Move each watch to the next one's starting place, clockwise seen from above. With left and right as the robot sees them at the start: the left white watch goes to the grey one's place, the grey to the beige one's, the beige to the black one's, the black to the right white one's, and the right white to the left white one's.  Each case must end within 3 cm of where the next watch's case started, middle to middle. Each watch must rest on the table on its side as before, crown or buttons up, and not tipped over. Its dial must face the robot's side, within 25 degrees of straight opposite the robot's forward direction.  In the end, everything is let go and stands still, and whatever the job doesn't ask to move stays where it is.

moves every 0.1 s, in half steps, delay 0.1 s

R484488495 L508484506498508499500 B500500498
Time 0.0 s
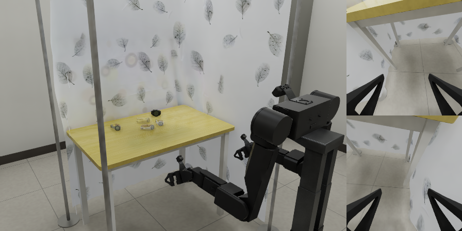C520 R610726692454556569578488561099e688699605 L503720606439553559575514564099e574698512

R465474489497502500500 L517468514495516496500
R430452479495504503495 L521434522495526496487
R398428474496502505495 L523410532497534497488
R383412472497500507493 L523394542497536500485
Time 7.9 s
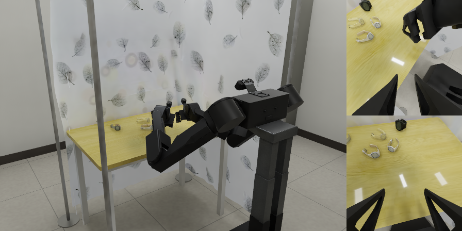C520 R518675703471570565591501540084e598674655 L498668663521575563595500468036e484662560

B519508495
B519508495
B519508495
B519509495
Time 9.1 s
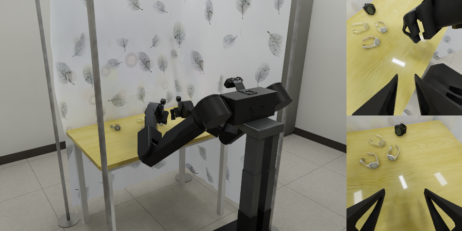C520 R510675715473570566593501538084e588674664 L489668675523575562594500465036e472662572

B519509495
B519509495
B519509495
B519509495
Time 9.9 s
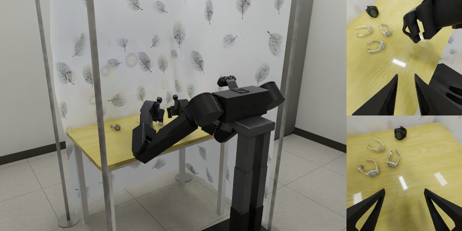C520 R505675723474570567593501536084e582674671 L483668683525575562593500463036e464662581

B518508495
B518508495
B519509495
B519509495
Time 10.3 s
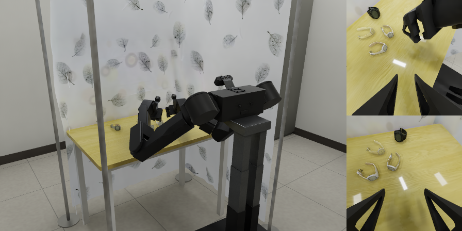C520 R503675726475570567594501535084e579674674 L480668687525575562592500462036e460662585

B519509495
B519509495
B519508495
B519508495
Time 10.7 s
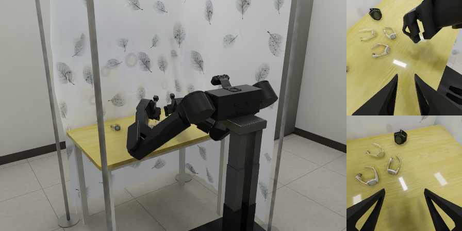C520 R501675730475570567594501534084e576674677 L477668691526575561592500461036e456662590

B518508495
B518508495
B518508495
B518509495
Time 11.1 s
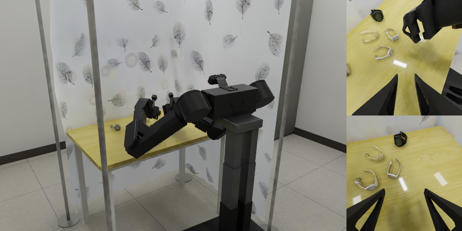C520 R498675734476570567594501533084e574674680 L475668695526575561592500460036e453662594

B519509495
B519509495
B519509495
B519508495
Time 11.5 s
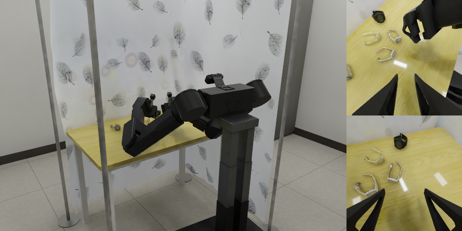C520 R496675738477570568595501532084e571674683 L472668700527575561591500459036e449662598

B519508495
B519508495
B518508495
B518508495
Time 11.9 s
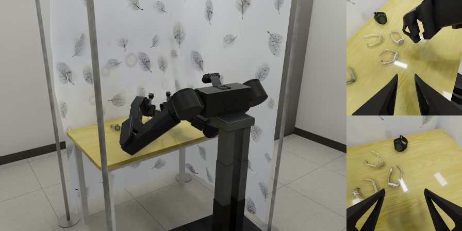C520 R494675742477570568595501531084e568674687 L469668704528575561591500458036e445662603

B518509495
B518509494
B519509495
B519508495
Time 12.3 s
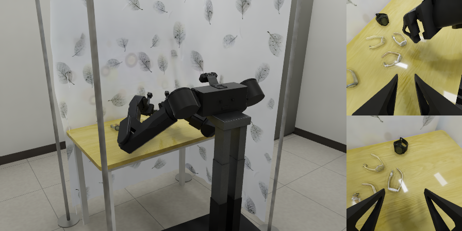C520 R491675746478570568595501530084e565674690 L467668708528575560590500457036e442662607

B519508495
B519508495
B519508495
B518509495
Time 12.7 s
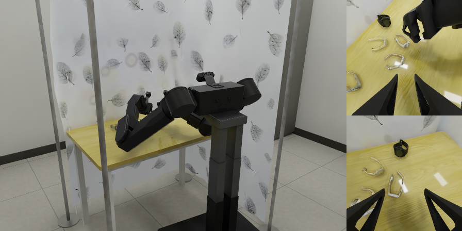C520 R489675750479570568596501529084e562674693 L464668712529575560590500456036e438662612

B518509495
B518509495
B518508495
B519508495
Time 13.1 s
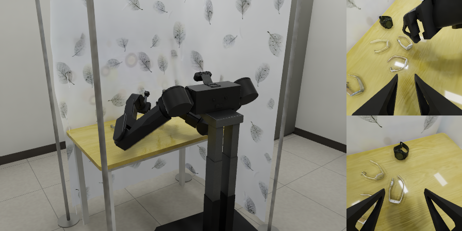C520 R487675754479570569596501528084e560674696 L462668717529575560590500456036e435662616

B519508495
B519508495
B519509495
B519509495
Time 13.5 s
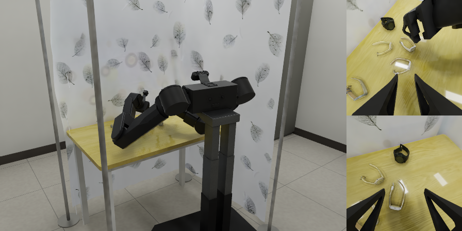C520 R485675758480570569596501527084e557674700 L459668721530575560589500455036e431662621

B518509495
B518509495
B518508495
B518508494
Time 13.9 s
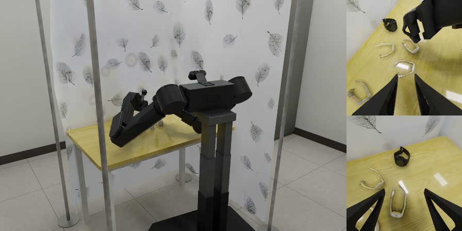C520 R483675762481570569596501526084e554674703 L457668725531575559589500454036e428662626

B519508495
B519508495
B519508495
B519509495
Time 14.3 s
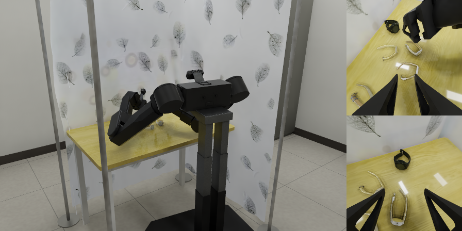C520 R481675767481570569597501525084e552674707 L454668730531575559588500453036e424662630

B518509495
B518509495
B518509495
B518508495
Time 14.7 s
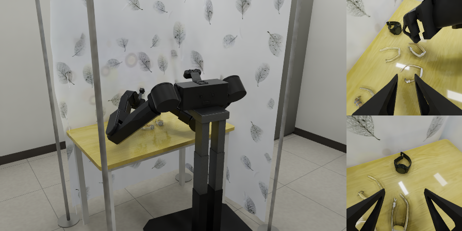C520 R479675771482570569597501524084e549674710 L452668734532575559588500452036e421662635

B519508495
B519508495
B519508495
B519509495
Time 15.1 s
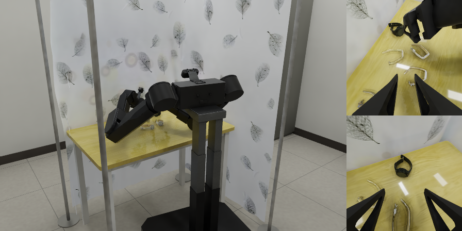C520 R477675775483570570597501523084e547674713 L450668739532575558587500451036e418662640

B518509495
B518509495
B518508495
B518508495
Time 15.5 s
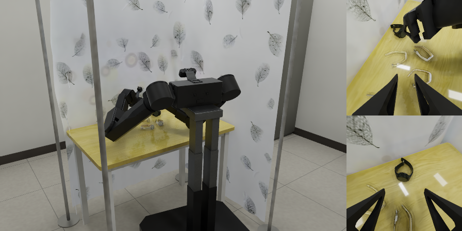C520 R475675779483570570597501523084e544674717 L447668743533575558587500450036e415662645

B519508495
B519508495
B519509495
B519509495
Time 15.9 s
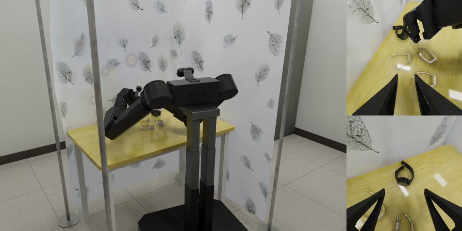C520 R473675783484570570598501522084e542674720 L445668748534575558586500449036e412662649

B514507496
B509505498
B505503499
hold
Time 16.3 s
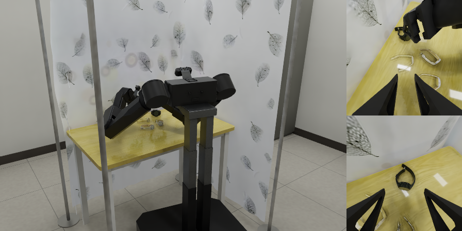C520 R472675787485570570598501521084e540674723 L443668751534575557586500449036e409662653

hold
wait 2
R500514506496508499500
R497526512492516499500
R495544517488522497500
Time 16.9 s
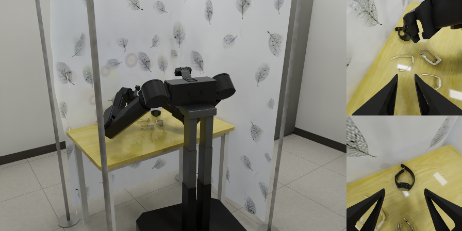C520 R472677788487571569599501517084e539673724 L443668751534575557586500449036e409662653

R490526509492514499500e483472517 Le500500500
R492532510491514496500e481466520
R498532514499510493500
R502548512496506494500
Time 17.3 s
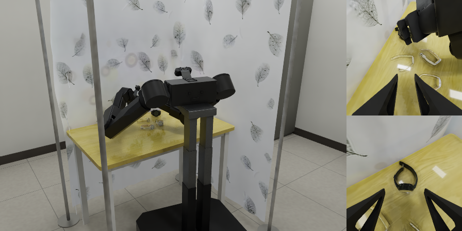C520 R471682790495574567600501506084e535669725 L443668751534575557586500449036e409662653

R498552495494502500500
R497544492e504502501
R497548486e507502503
R503542493500498494500
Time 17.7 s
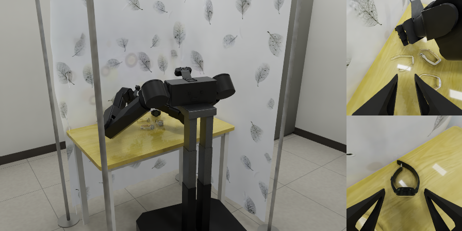C520 R470688791495576565600503504084e534668726 L443668751534575557586500449036e409662653

R510534502500500496490
R510538497497502497490
R509534493497502497460
R508530490494500498464e511498509
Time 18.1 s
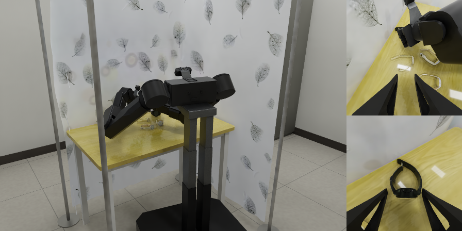C520 R470691792496574567600501504068e534668726 L443668751534575557586500449036e409662653

R504522489494500498477e512492513
R509520495496498494481
R509518495497500497481
R509516495497502497481
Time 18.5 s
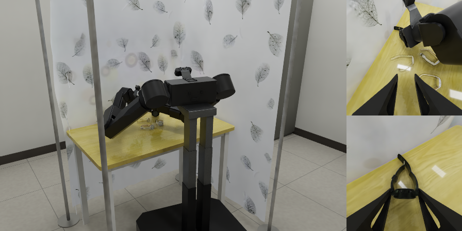C520 R470691792495574567600502505057e535666728 L443668751534575557586500449036e409662654

R509494495
R509472495e511472530
R506450500e514462540
R504428510
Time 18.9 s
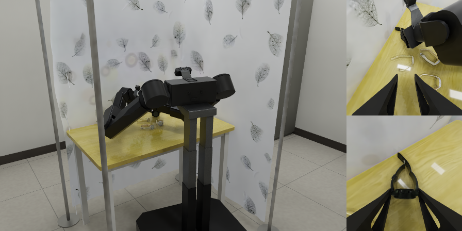C520 R471691789498577563600500503057e536664730 L443668751534575557586500449036e409662654

R496444509506498500490
R492472503506496502490
R498496499
hold
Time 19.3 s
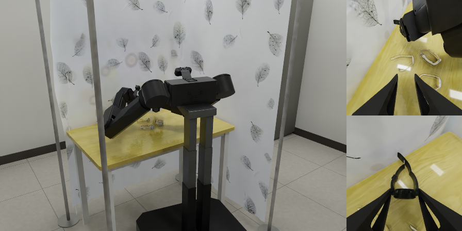C520 R471682791497576565600500504057e537660734 L443668751534575557586500449036e409662654

hold
hold
hold
hold
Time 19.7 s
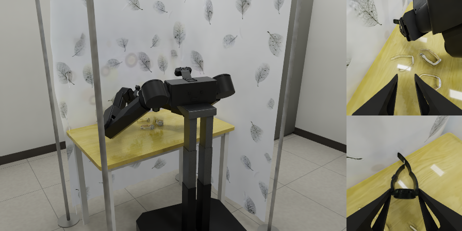C520 R471682791497576565600501504057e537660735 L443668751534575557586500449036e409662654

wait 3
R506482500504496501490
R513460505507490503490
R520436510514486503490 Le483478495
R522424511516484504490 Le479472494
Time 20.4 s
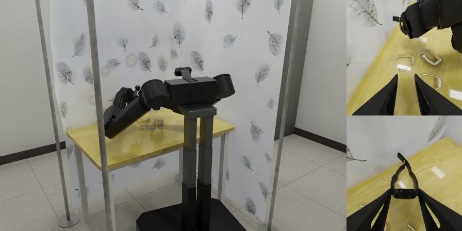C520 R473678791493574567600501509057e541659737 L444668752534574558586500449036e408661653

R515420510515484506490e548470536 L495498496
R514410512517484507490e545462539 L509502506499500502500
R516400515519484506490 L523512513497502501500
R516404513519484507490 L531518519495502502500e498480527
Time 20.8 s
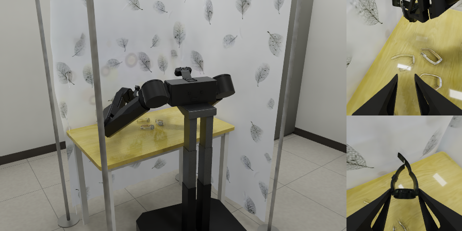C520 R477666793485568572598502519057e550656742 L443668751533575557586500449036e407659654

R515412510517482507490 L543530528490502504500e503478542
R517410511516482509490 L542540530486500509500
R522404515518486509490 L546546536486500507500
R520406515516486509490e541456527 L552546532487502506500
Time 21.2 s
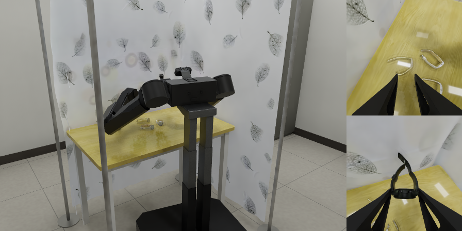C520 R480653795474560576595501532057e559652746 L450673756530580552586501449036e408657660

R515418510512488507490e535456525 L534542527487498506500e510480545
R517426511516490504490 L524536520490498504500e501474535
R509444506511492504490 L517530516491500505500
R507456503507494505490 L514528514494498504500
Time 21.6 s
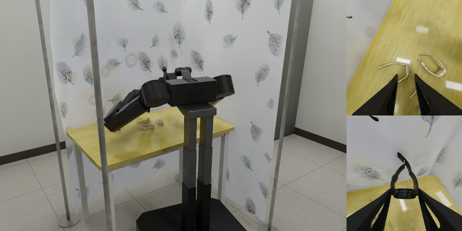C520 R484641796466553578592500540057e566647750 L457680760527585545586500448036e412656669

R504462506505496504490 L513520510
R506462507505498504490e513472512 L508516507e493478512
R506464507505498504490e513470512 L500518506e488474508
R507460509508498501490 L495522502
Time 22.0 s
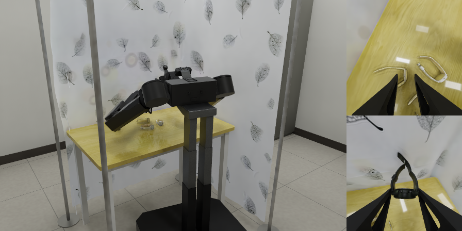C520 R485638797463551577590501543057e568645751 L461683762527586544585500448036e413656671

R504466506506496502490 L485524500
R501470503505496504490 L487524499
R505468504505498504490 L492526499
R505470504e510474508 L492526499
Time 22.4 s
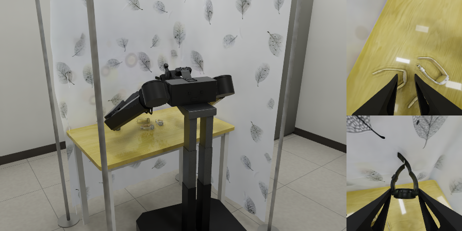C520 R486635797461549578589500545057e570643752 L461684763527585544585500448036e412654672

R504472506e507474509 L490522498e492488499
R502474505 L493518497e492488499
R497484501 L489516496
R497486501 L487506499
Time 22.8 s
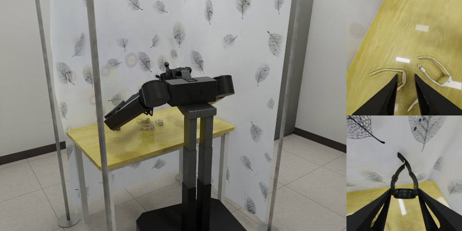C520 R486633798460549578589500545057e572641753 L462687762527586543585500447036e412654672

R497486501 L489504500
R497486501 L491504501
R497490501 L496502500
R498496499
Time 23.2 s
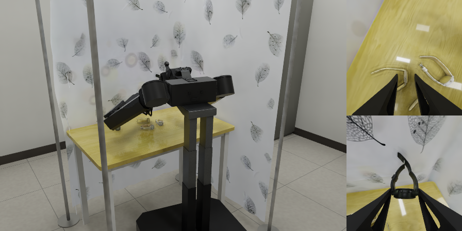C520 R486631798460548578589500545057e571640753 L460687763526586544586501448036e412653672

hold
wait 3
L496522499500498500500
L493546497500496500500
L492556493
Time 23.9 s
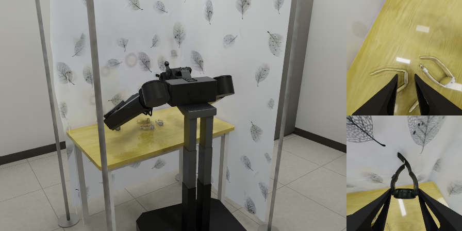C520 R486631798460548578589501545057e571640753 L460688764526585545586501449036e412653672

L497560486493498501500
L501548487
L501536492
L505528493498500499464
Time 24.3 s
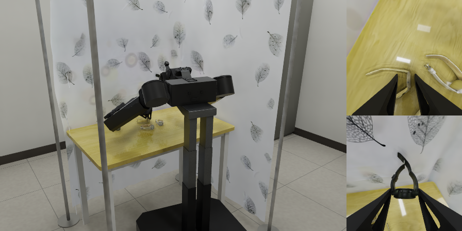C520 R486631798460548579589501545057e571640753 L459694763525586545587501450036e412655671

L506524491498500499464
L506520490496500500479
L506518491496500500494
L507514492497500501494
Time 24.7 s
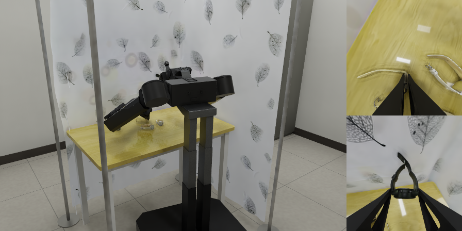C520 R486631798460548579589501545057e571640753 L459695763525585545587500451007e412655671

L507510492497500501494
L506488491
L507464492
L508440497
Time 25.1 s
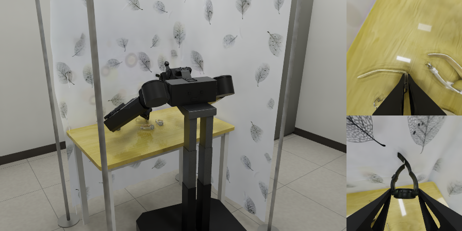C520 R486631798460548579589501545057e571640753 L458695762524587543587500451007e412655671

L507420503
L500432511507502499494
L501462509507502499494
L501488503
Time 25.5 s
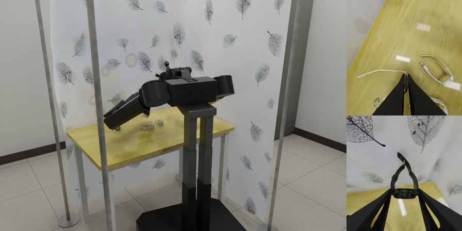C520 R486631798460548579589501545057e571640753 L459686762524587543587500451007e411653672

L500492500
L500492500
L500492500
L500492500
L502494501
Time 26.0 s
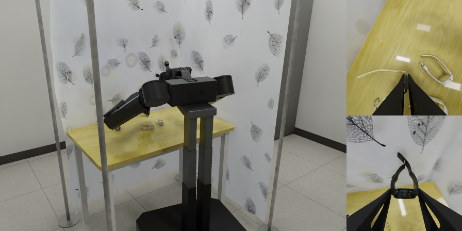C520 R486631798460548579589501545057e571640753 L459686762524587543587500451007e411652672

L502496501
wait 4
L509498514500508500494
L518496531500516500494
L522496558499520502494
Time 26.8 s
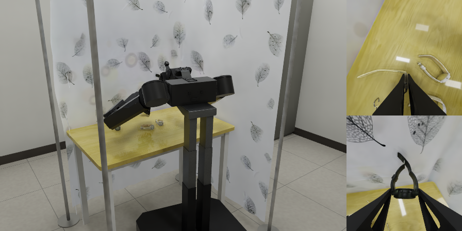C520 R486631798460548579589501545057e571640753 L460685763527586543584500446007e412652673

L534498572498528499494
L527504556497520501494
L516506556497516503494
L524508559497526503494
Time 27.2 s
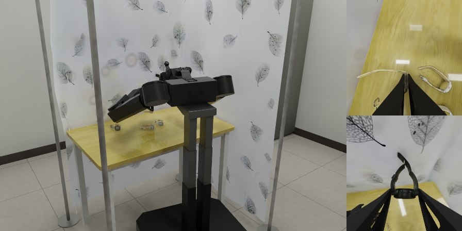C520 R486631798460548579589501545057e571640753 L466682773535585538573500432007e417646685

L519506559495518502494
L524504559497518501494
L521514554497524501494
L508538549494512504494
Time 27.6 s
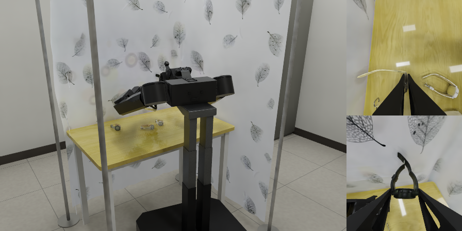C520 R486631798460548578589501545057e571640753 L472682783543585531558500419007e425639696

L502552538495502507494
L493564512493498506494
L486562503493496506494
L494548500
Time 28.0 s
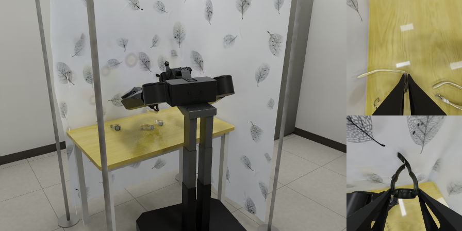C520 R487631798460548579589501545057e572640753 L474689789544585529555500417007e434634704

L501544496
L506532496497502503530
L507524494497502503530
L502520494497500503524
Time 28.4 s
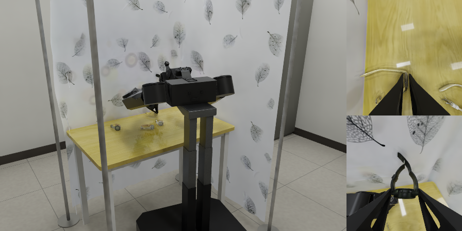C520 R487631798460548579589501545057e572640753 L473693790543585529555501417022e435634705

L502518494497500503505
L502510494
L503504493
L506476496
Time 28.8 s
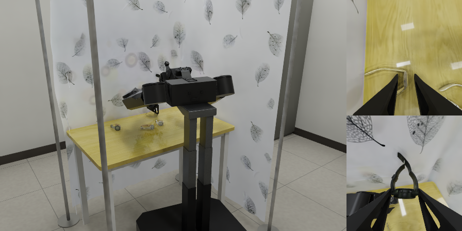C520 R487631798460548579589501545057e572640753 L473693790542586529555501417035e435634705

L508450497
L502434501
L494428504
L493446508
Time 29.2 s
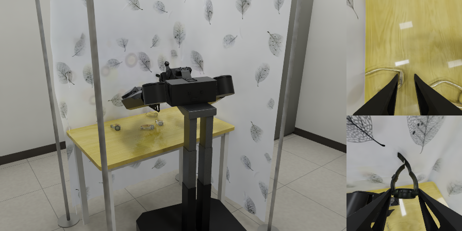C520 R487631798460548579589501545057e572640753 L474687788542587526555498416035e434634704

L497470507
L497490503
L495494502
L495494502
